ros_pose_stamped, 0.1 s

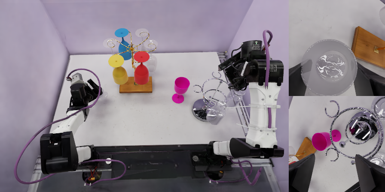R 256 -323 366, 61 -22 -76, -73 -54 -43, 71. L 361 309 136, 90 1 -43, 22 -87 44, 69. Camera -204 25 954, 53 0 -84, -2 -100 -2
right_pose: {position: {x: 0.2561, y: -0.3234, z: 0.3655}, orientation: {x: -0.808, y: 0.476, z: -0.341, w: 0.064}}
right_gripper: {position: 0.0711}
left_pose: {position: {x: 0.3609, y: 0.3089, z: 0.1364}, orientation: {x: 0.817, y: 0.217, z: 0.517, w: 0.133}}
left_gripper: {position: 0.0687}

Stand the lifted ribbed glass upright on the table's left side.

right_pose: {position: {x: 0.2585, y: -0.3581, z: 0.3561}, orientation: {x: -0.805, y: 0.489, z: -0.336, w: -0.019}}
right_gripper: {position: 0.0716}
left_pose: {position: {x: 0.3881, y: 0.3486, z: 0.1420}, orientation: {x: 0.831, y: 0.176, z: 0.525, w: 0.054}}
left_gripper: {position: 0.0274}
